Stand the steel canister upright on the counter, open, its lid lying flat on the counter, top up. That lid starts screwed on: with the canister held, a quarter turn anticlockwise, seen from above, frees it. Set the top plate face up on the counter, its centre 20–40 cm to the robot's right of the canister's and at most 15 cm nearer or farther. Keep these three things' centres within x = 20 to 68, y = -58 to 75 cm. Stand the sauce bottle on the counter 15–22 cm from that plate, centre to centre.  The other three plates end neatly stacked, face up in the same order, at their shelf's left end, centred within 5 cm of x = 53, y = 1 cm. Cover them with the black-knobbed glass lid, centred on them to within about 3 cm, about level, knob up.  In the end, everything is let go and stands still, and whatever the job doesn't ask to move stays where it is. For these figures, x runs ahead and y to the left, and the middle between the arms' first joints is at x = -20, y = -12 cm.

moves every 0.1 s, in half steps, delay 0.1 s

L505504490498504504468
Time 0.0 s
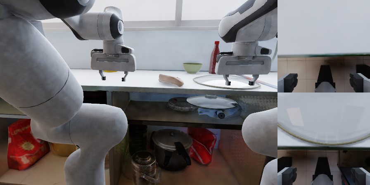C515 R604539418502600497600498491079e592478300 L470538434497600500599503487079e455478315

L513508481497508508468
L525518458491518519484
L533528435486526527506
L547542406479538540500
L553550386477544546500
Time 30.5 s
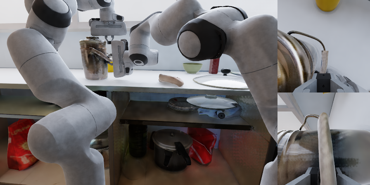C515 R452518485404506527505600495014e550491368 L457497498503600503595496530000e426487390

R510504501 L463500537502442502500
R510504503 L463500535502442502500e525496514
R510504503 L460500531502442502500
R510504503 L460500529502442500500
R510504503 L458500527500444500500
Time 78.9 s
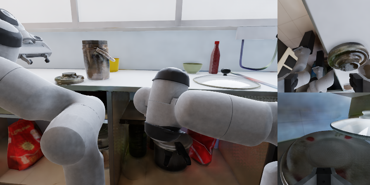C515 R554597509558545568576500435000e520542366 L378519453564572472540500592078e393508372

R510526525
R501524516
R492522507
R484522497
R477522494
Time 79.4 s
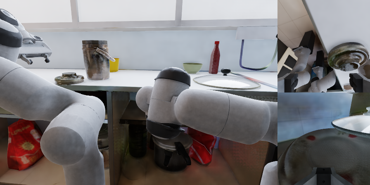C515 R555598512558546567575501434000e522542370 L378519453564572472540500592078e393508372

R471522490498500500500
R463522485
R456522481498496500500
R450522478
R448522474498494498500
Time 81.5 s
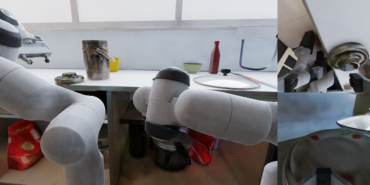C515 R547598511555546569578502437000e520541366 L378519453564572472540500592078e393508372

R457522467498494496500
R461522467498494496500
R465524469
R474524472
R478524474
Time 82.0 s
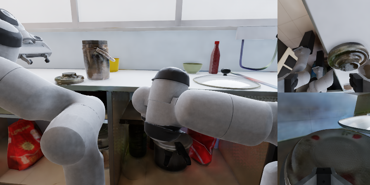C515 R544597510554546570579501438000e520541365 L378519453564572472540500592078e393508372

R480524475
R480524475
R480524475
R480524475
R480524475
R480524475
R480524475
R480524475
R480524475
R474524472
R467524468
R459524465498494498500
R455524461498494498500
R451526460498494498500
R453526460498494498500
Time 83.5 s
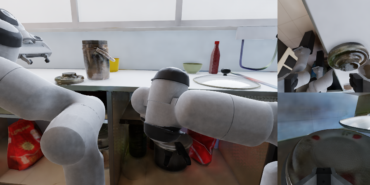C515 R542597508553546571580501440000e519541364 L378519453564572472540500592078e393508372

R453526460498494498500
R500500500500500500500
hold
R512500505
R510502505
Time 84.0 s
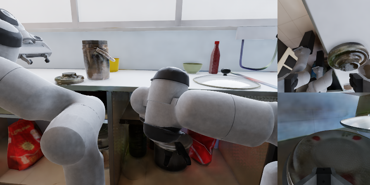C515 R541597508553546572580501440000e519541363 L378519453564572472540500592078e393508372

R510500505
R506500506
R502512494
R497526484500500498500
R490524481
R482524477500498498500
R476524474500496498500
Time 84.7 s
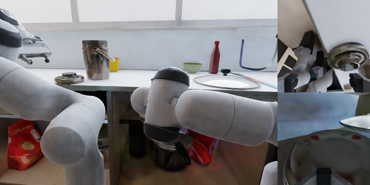C515 R542597508553546571580501440000e519541363 L378519453564572472540500592078e393508372

R470524470
R463524467500494498500
R457524463500492498500
R453524462500492498500
R451524460500492498500
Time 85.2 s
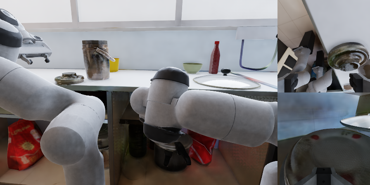C515 R540597507552546572580501441000e519541362 L378519453564572472540500592078e393508372

R453524460500492498500
R453526462500492498500
R455526461500492498500
R455526461500492498500
R455526461500492498500
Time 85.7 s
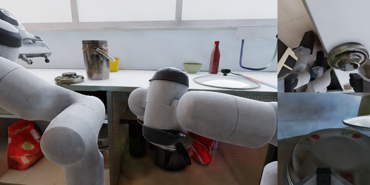C515 R535597505551546573582501443000e518541359 L378519453564572472540500592078e393508372

R455528461500492498500
R455528459500492498500
R453528460500492498500
R453528460500492498500
R453530460500492498500
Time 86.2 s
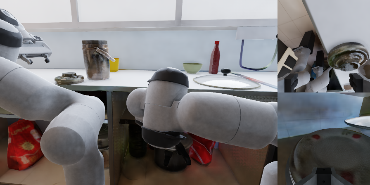C515 R531597503549545574583500445000e517541356 L378519453564572472540500592078e393508372

R455530459500492498500
R455530459500492498500
R455530459500492498500
R455530459500492498500
R455530459500492498500
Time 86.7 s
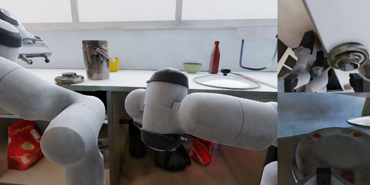C515 R526597500547545576585500447000e517541354 L378519453564572472540500592078e393508372

R455530459500492498500
R455530459500492498500
R500500500500500500500
R500500500
R504498502
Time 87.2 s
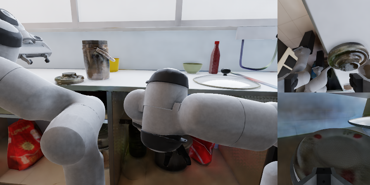C515 R524596499546545577586500448000e516540353 L378519453564572472540500592078e393508372

hold
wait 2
R511502507500502498500
R521502512
R527512516498504498500
R527522518
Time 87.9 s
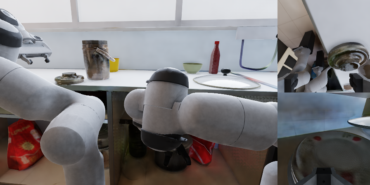C515 R525596500547545576585500448000e517540353 L378519453564572472540500592078e393508372

R517522515
R505520510498498500500
R494516502
R488514497
R481514493500494500500
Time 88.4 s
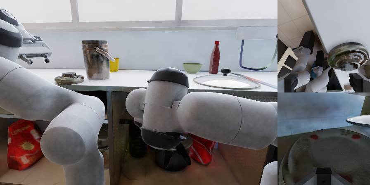C515 R528598501548546575584500446000e517540355 L378519453564572472540500592078e393508372

R477514490500494500500
R473514486500494500500
R469514482500492500500
R464514479500492500500
R460514475500490500500
R456514471500490498500
R456514469500490498500
R455516467500490498500
R457516467500490498500
R461518465500492498500
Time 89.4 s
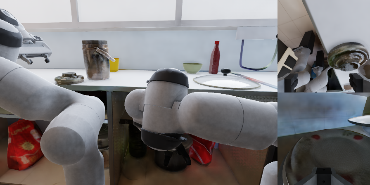C515 R525598500546546576585500448000e517540354 L378519453564572472540500592078e393508372

R461518465500492498500
R463518465500492498500
R463518463500492498500
R465520463502492498500
R465520463502492498500
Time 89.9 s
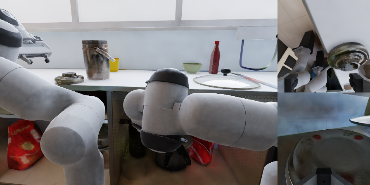C515 R522597498545546577587500450000e516540352 L378519453564572472540500592078e393508372

R465520461502492498500
R465520461502492500500
R465522461502492500500
R465522463502492500500
R465522463502492500500
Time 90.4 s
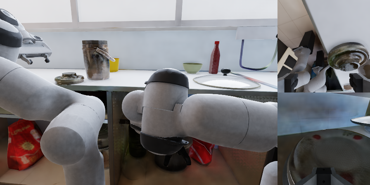C515 R518597496543545578588500452000e516540349 L378519453564572472540500592078e393508372

R465522463502492500500
R465524461502492500500
R465524461502492500500
R465524461502492500500
R465524461502492500500
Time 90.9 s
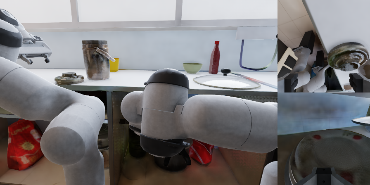C515 R516597494542545579588500453000e516540347 L378519453564572472540500592078e393508372

R465526461502492500500
R465526461502492500500
R465526461502492500500
R465526459502492500500
R469526462502494500500
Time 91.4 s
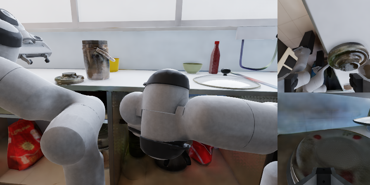C515 R513597491540545580589500455000e515540345 L378519453564572472540500592078e393508372

R473526466
R480518471504494498500
R484510475508494495500
R488496479513494493500
R491484483517492491500
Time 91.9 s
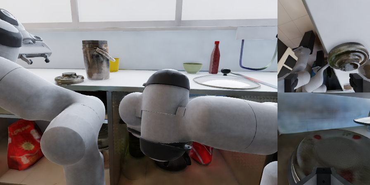C515 R511596490539545580590500456000e515540343 L378519453564572472540500592078e393508372

R495478484521492490500
R497474488521494490500
R501474492519496492500e496538470
R504476496517496493500
R506476498516496495500
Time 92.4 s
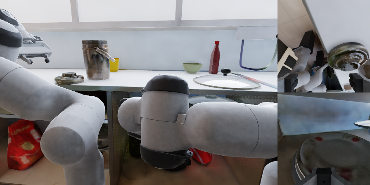C515 R510596488539540583591499458000e515543340 L378519453564572472540500592078e393508372

R506478500514498495500
R506478500514498495500
R504478500514498495500
R504482498512498495500
R504490498508498497500
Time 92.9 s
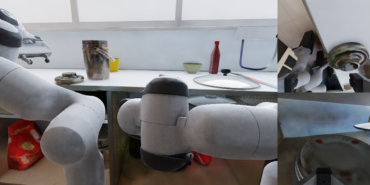C515 R510594489539537584591500458000e515544339 L378519453564572472540500592078e393508372

R502496498
hold
hold
hold
hold
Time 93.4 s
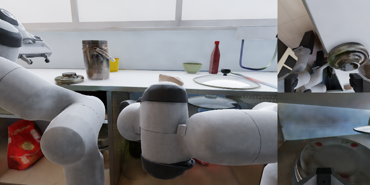C515 R511593488539533586591500459000e514547338 L378519453564572472540500592078e393508372

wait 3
R509500513
R520498525500500500500
R542494551502500500500
R560490572504500498500
R575486592508500495500
R580486604508500493500
R573490609507498491500
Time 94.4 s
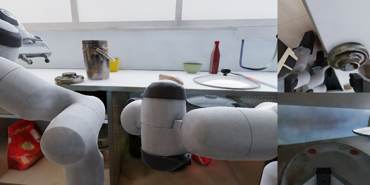C515 R520591497539532586591502458000e515547345 L378519453564572472540500592078e393508372

R560496608507496489500
R546502607505496490500
R536508606503496490500e530526600
R525512596501496492500e531520594
R519516587500496494500
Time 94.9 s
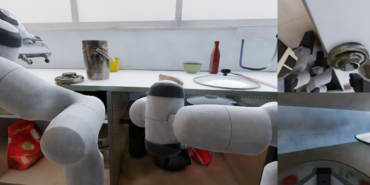C515 R534589514541528587590502457000e518551362 L378519453564572472540500592078e393508372

R507524562496496498500
R495538540490496503500
R485542517488496505500
R480542504486498505500
R480532496486498505500
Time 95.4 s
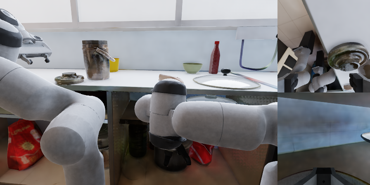C515 R537593522540529587591500458000e522551371 L378519453564572472540500592078e393508372

R481526493486498505500
R483530489484500505500
R485532485484500505500
R486530481484500505500
R488528477482500503500
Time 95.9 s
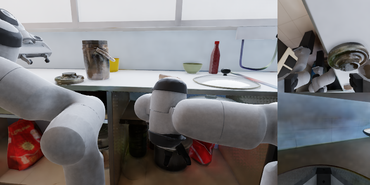C515 R534596521538533586591502459000e522550371 L378519453564572472540500592078e393508372

R488526473482500503500e502452498
R488526469482500503500
R487524467482500503500
R485524465484500503500
R483522461484500503500
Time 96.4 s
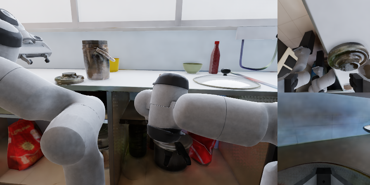C515 R533597519538537585591502459000e522546370 L378519453564572472540500592078e393508372

R483522459484500503500
R483520457486500503500
R485520457486502501500
R485520457486502501500
R486520455486502501500
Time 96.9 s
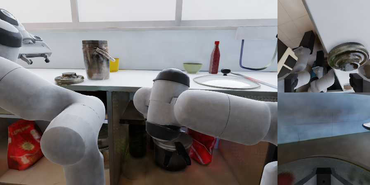C515 R531597515536540584591502459000e521542368 L378519453564572472540500592078e393508372

R486520455488502499500
R486520453488502499500
R486522453488502499500
R486522453490502499500
R489522461490502499500
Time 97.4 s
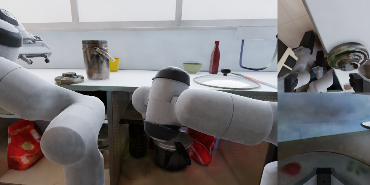C515 R529597511536541584591502460000e520541365 L378519453564572472540500592078e393508372

R491522467490502499500
R494522472490502499500
R496522474490502499500
R496522476490502499500
R496522476490502499500
R496522478490502499500
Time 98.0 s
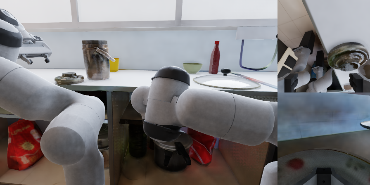C515 R528597509536542584592502460000e519540363 L378519453564572472540500592078e393508372

R496522480492502499500
R497522482492502499500
R497520484494502498500
R497520486
R497520488
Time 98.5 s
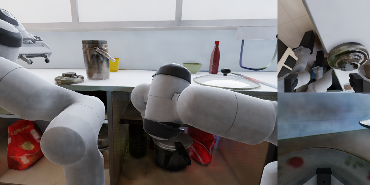C515 R528597508536543582591501459000e519538362 L378519453564572472540500592078e393508372

R497520490
R497520492
R497520492
R497520492
R497520492
R497520492
R497520492
R497520492
R497520492
R498506494500500496500
R498494494506500494500
R497480492511502491500
R495464492517502489500
R491442485531500484500
R487420483543500481500
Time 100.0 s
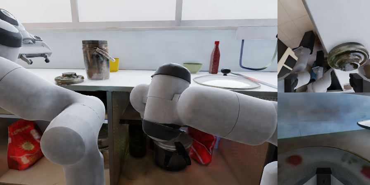C515 R528597505538542582591500459000e518539359 L378519453564572472540500592078e393508372

R470416454542498479500
R456422427539498481500
R440432396533498483500
R432436377527498486500
R437440383518494477530
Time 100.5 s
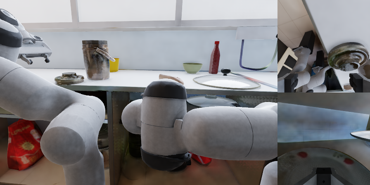C515 R521592491541528587591494459000e515546341 L378519453564572472540500592078e393508372

R446442396509490467530
R460446425496484448524e512486417
R470450450485482433500e510468447
R473454466474480424500
R474456472468482422500
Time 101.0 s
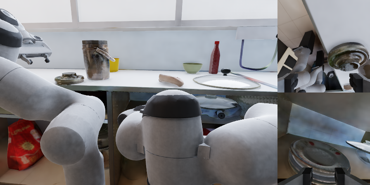C515 R513591470541520589588465468030e516546319 L378519453564572472540500592078e393508372

R472460476464482423500
R472464476464482423500
R477476488462482423500
R484488501460482423500
R491494513462482427500
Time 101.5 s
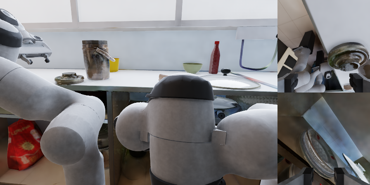C515 R509591462540520589559419492030e518538315 L378519453564572472540500592078e393508372

R494494523465484431500
R494492531469486442500
R495488535474488450500
R491482537481492463500
R489478537488494473500
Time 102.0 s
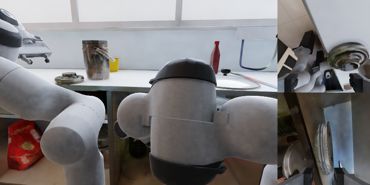C515 R510595460539523589519403517030e519532317 L378519453564572472540500592078e393508372

R487472537495498484500
R485470537500500494500
R485468537
R485468537
R487468539
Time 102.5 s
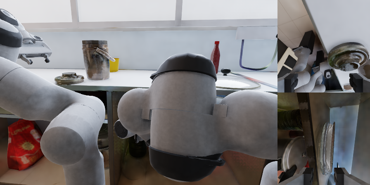C515 R510596460540524589508403523030e519529319 L378519453564572472540500592078e393508372

R487468539
R489472535
R492476527
R495484514
R496492502
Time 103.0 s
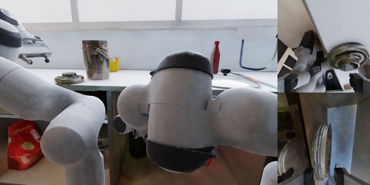C515 R509593465540524588510403521030e519529322 L378519453564572472540500592078e393508372

R498500494
R499502492
R501504492
R501504492
R501504492
R503504492
R506504494
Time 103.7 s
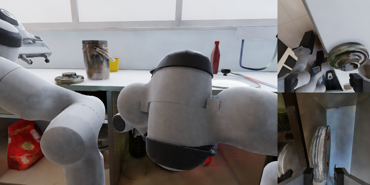C515 R508592465540523589510403521030e519528323 L378519453564572472540500592078e393508372

R506504496
R506502500
hold
hold
hold
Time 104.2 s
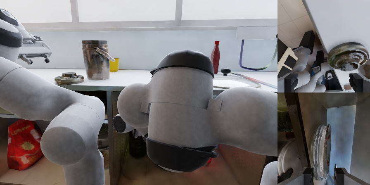C515 R509592465540523588510403521030e519528322 L378519453564572472540500592078e393508372

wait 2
R503502516
R508502529
R514504547
R517506563
R516506571
R512508575
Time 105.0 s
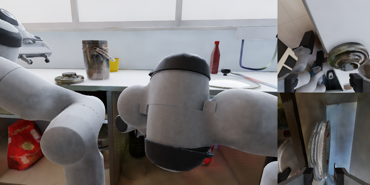C515 R512593468542522588509403520030e518530325 L378519453564572472540500592078e393508372

R507506570500494502500
R503504560500494502500
R500502550500494502500
R497500544500492502500
R493500535498492502500
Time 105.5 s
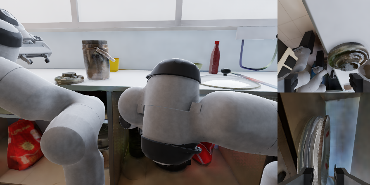C515 R516594477543522588509403520030e516533332 L378519453564572472540500592078e393508372

R492498529500494502500
R494498527500494502470
R494498525500494502470
R494498525500494502485
R494496523500494502494
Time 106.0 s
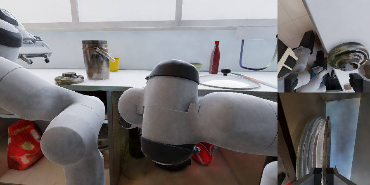C515 R516594478542522588509403521006e516534333 L378519453564572472540500592078e393508372

R494494521500496502494
R493494517500496502494
R492486503504498500494
R489478489508498497494
R488470475512500495494
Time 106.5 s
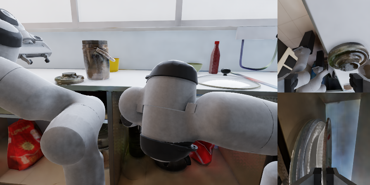C515 R515593481540523589509403521006e516534335 L378519453564572472540500592078e393508372

R485464463515500493494
R480460445515502493494
R478458429513502493494
R486462425510504495494
R492466426508506497494
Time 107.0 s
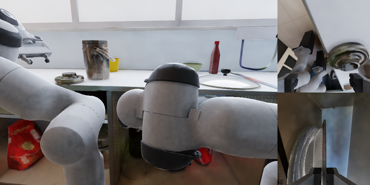C515 R510589477538517591507402516007e516535330 L378519453564572472540500592078e393508372

R506476443506508498493
R513484457504508500493
R518488469502508500493
R520490474500508500493
R518490475500508500493
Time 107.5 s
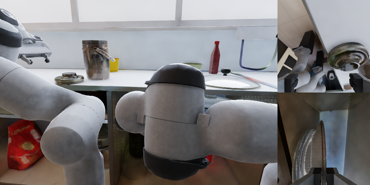C515 R507586472537514592505401513007e517535324 L378519453564572472540500592078e393508372

R518490475500508500493
R514492475500508500493
R510494479500506500493
R507496485
R504500494
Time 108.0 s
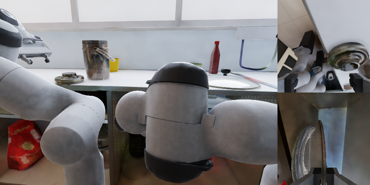C515 R509585470540513591505401512007e517534322 L378519453564572472540500592078e393508372

hold
R500502504
R500502506
R500504506
R500504506
